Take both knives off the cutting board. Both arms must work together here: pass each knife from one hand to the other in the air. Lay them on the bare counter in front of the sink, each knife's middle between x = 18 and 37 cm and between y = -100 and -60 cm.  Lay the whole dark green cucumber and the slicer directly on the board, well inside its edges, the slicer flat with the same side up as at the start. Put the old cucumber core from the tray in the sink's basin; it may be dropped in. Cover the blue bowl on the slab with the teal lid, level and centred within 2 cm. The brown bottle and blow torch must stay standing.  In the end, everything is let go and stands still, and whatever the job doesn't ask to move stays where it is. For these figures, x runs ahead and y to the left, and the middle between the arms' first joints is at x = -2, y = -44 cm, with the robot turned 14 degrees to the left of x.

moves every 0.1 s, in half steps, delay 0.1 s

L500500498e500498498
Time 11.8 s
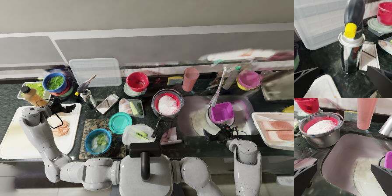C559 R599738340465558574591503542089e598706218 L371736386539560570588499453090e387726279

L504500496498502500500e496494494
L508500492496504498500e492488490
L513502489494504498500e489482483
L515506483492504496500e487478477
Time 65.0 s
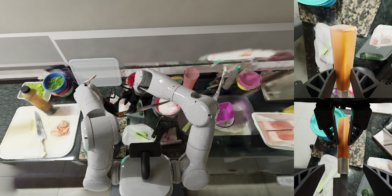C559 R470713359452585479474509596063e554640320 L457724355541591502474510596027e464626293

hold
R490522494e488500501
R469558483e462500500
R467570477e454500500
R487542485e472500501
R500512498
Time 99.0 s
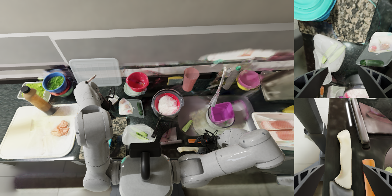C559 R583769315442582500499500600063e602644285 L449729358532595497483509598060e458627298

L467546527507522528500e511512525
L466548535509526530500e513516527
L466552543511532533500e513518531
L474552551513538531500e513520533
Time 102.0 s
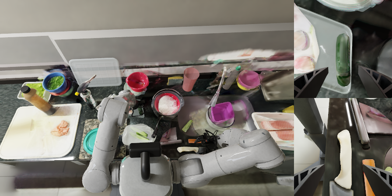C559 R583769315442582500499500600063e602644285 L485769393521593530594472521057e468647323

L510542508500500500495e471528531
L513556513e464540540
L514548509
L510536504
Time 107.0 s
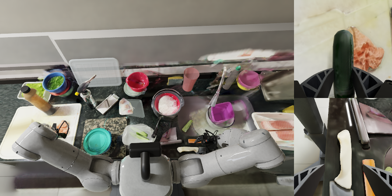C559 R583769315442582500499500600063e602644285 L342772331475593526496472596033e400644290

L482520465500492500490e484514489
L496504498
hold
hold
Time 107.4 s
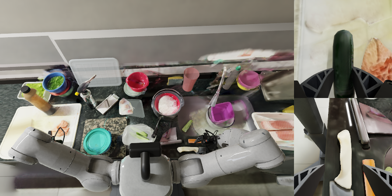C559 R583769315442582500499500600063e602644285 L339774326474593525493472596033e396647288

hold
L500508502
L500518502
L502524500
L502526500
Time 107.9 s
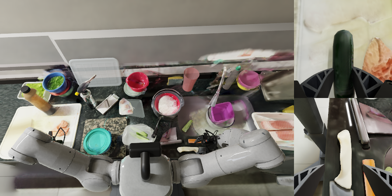C559 R583769315442582500499500600063e602644285 L339777326474593525493472596033e395648288

L502518500
L502510500
L500504500
L500506500
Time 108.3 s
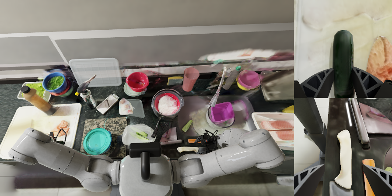C559 R583769315442582500499500600063e602644285 L339779326474593525493472596033e394650288

L500506500
L500506502
L500502502500500500516
L500502500500500500516
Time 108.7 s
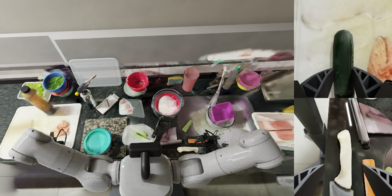C559 R583769315442582500499500600063e602644285 L339780326474593525493472596034e393651289

L500500500500500500513
hold
hold
hold
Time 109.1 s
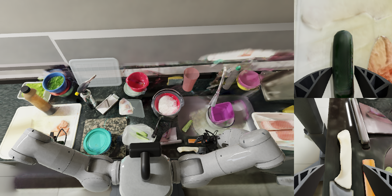C559 R583769315442582500499500600063e602644285 L339780326474593525493472596047e394650288

hold
L500492500
L500482500
L500464500
L500450500
L498456500
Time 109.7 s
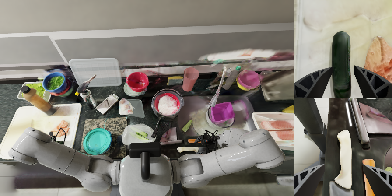C559 R583769315442582500499500600063e602644285 L340774326475593525493472596047e396647288

L498468500
L500484498
L500494500
hold
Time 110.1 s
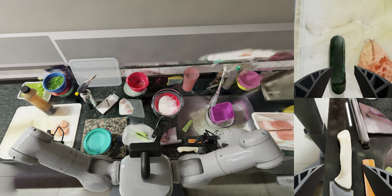C559 R583769315442582500499500600063e602644285 L339770326474593525493472596047e399644288

hold
L509496514500498498500e504496502
L538484552504494496500e514488505
L576472595508490490500e524480509
L615464617507488484500e532474511
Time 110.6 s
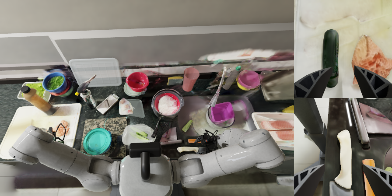C559 R583769315442582500499500600063e602644285 L347768336477594526486470595047e401642289

L635462610505490482500e534474512
L632468586501496480500e532478509
L592480548499500486500e522486507
L537490520e510494502
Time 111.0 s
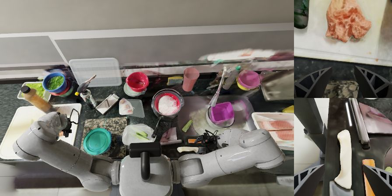C559 R583769315442582500499500600063e602644285 L371762353487596526478471593047e406639290

L508498502
hold
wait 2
L508502508502498498500e498502502
L527510533506492492500e491512512
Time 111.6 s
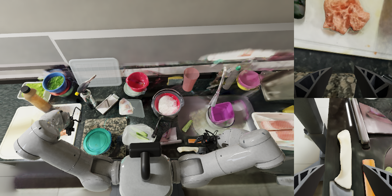C559 R583769315442582500499500600063e602644285 L372762354487596526477471593047e406639292

L553524560509486484500e483524523
L581536580511482476500e475538533
L600540589511476468500e470546537
L612540589512472462500e468554537
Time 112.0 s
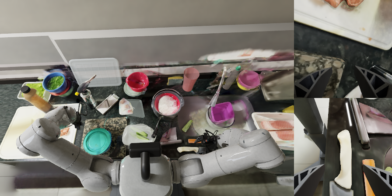C559 R583769315442582500499500600063e602644285 L387767370498594533459469586047e402645296

L614534583508468458500e467558533
L611528569504466458500e469558527
L599518558502466458500e471554521
L582510544500470462500e475548515
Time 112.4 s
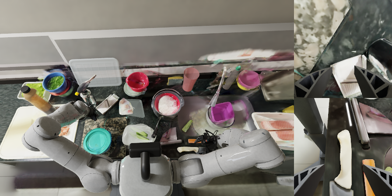C559 R583769315442582500499500600063e602644285 L410771385517590539432482571047e397655302

L559504533497478472500e482538509
L535504518497486482500e488524505
L514504507500494492500e494512502
hold
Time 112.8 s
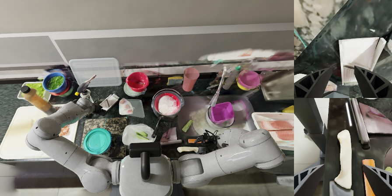C559 R583769315442582500499500600063e602644285 L418772390525588541423493563047e394660303

hold
hold
hold
L502508502500500500482
L504516506500500500482
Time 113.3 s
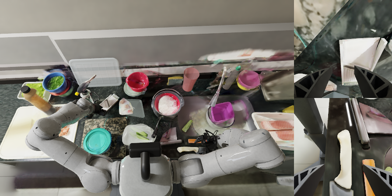C559 R583769315442582500499500600063e602644285 L418772390525588541423493563039e394662304

L509530514500498500490
L515542521
L513538515498498500500
L510528508
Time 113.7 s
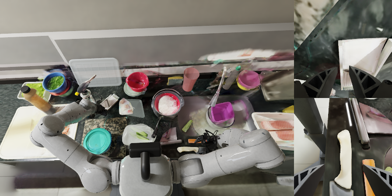C559 R583769315442582500499500600063e602644285 L420779393525588541422493562030e395664308

L506514506
L504508504
L502504504
L502502504
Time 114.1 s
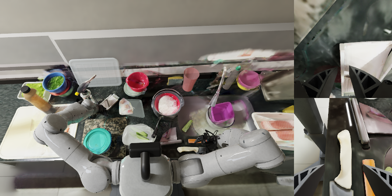C559 R583769315442582500499500600063e602644285 L421781393525588541421493562030e396666311

L502502506
L502502506
L502502504500500500470
L502500502500500500470
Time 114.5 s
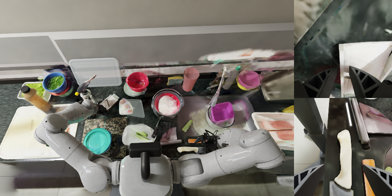C559 R583769315442582500499500600063e602644285 L421782394524588541421493561015e396667311

L502500502500500500484
L502500500500500500495
L502500500500500500495
L502500500500500500495
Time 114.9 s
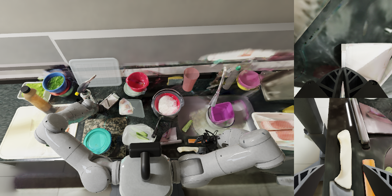C559 R583769315442582500499500600063e602644285 L421782394524588541421493561005e396666311

L502494500
L502486500
L500470502
L500460504
L500464504
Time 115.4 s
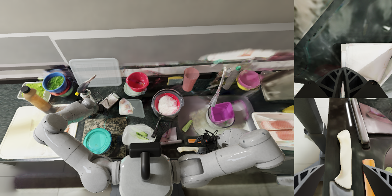C559 R583769315442582500499500600063e602644285 L421778394524588540422493562005e396665310

L500474504
L498486502
L498492502
hold
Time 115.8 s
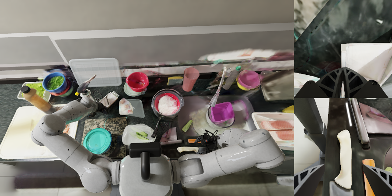C559 R583769315442582500499500600063e602644285 L421775394524588541422493562005e396662308

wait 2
L500494496500500502495e502494496
L503480486496498504495e508476492
L503460474492496508495e519454485
L498440464491494512495e527434473
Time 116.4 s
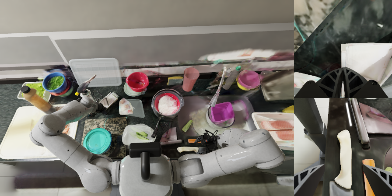C559 R583769315442582500499500600063e602644285 L421772390521590537420494560005e398657306

L488428447489492516495e534420459
L477420431487488517495e539414444
L466414416487482519495e543412428
L458416406487476519495e546418414
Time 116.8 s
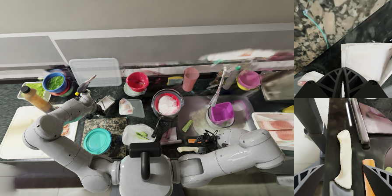C559 R583769315442582500499500600063e602644285 L417758375508596528416491553005e405643296

L456420402489474516495e546430406
L460430402491474514495e542444406
L466444410494476510495e538458414
L477458431496480506495e531472431
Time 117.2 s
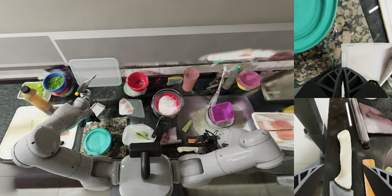C559 R583769315442582500499500600063e602644285 L410746354495598519408488537005e412631281

L486474459498488504495e520484457
L495488488e509494482
L498496498
hold
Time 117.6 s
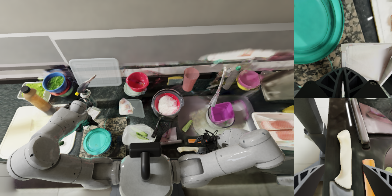C559 R583769315442582500499500600063e602644285 L408743348493598518406487533005e415629274

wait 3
L486498507504490496495e492504498
L447500524511466486495e474514499
L394504537519440475495e450530498
L338516531521418471495e432546497
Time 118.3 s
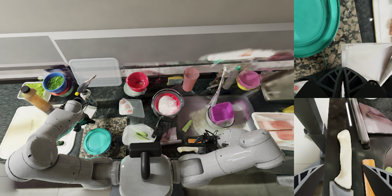C559 R583769315442582500499500600063e602644285 L398742353497597524401495509005e410632273

L296536503521404471495e424556497
L279556468517402477495e426562495
L291568433511412482495e436562495
L335564425507430488495e450552496
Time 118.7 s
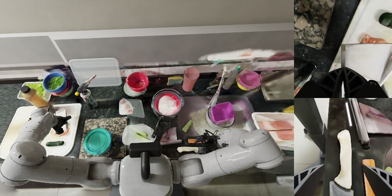C559 R583769315442582500499500600063e602644285 L355751348493594534417514445005e398642272

L397546441502456494495e470536497
L459520476500484498495e486516499
L490506496
hold
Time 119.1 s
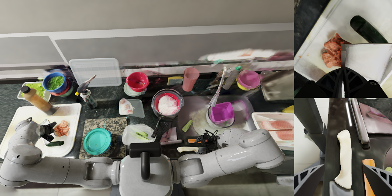C559 R583769315442582500499500600063e602644285 L342757341489594533430516431005e393648272

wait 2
L490504504500500502495e492508500
L459514512500500508495e476530495
L425526519501496516495e458560490
L401538524503492520495e448586488
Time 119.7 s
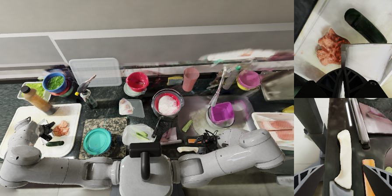C559 R583769315442582500499500600063e602644285 L334759342482593532429511430005e389654271

L389548521503488520495e446604490
L389554513503482518495e454612494
L406558500501480516495e466606498
L432554495499482512495e478588501
